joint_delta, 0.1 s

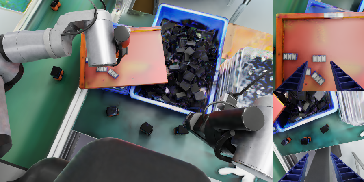R joints -85 -84 54 -140 -102 80 7, 257 -157 261, 16 14 -98, -29 -94 -18, 57. L joints -78 59 -58 -108 64 94 1, 458 188 213, 40 16 -90, 38 -92 1, 57. Camera 143 -10 835, 30 10 -95, 30 -95 0

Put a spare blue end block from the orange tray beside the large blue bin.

R500500500500500500500501 L504498495501494495497501
